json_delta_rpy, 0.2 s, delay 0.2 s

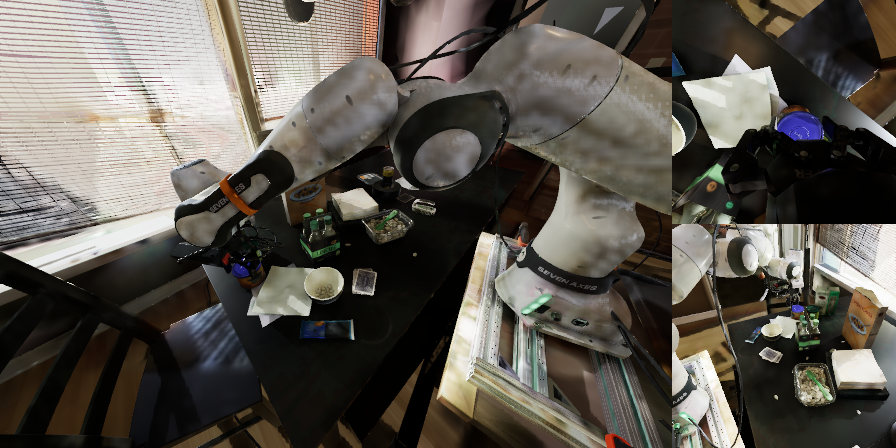R 685 366 66, -1 0 -100, 91 41 -1, 82. Camera 193 497 541, 50 -63 -59, -80 -60 -4

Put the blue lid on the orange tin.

{"arm": {"position": {"x": -0.2, "y": 0.4, "z": 0.1}, "grip": 1.00}}
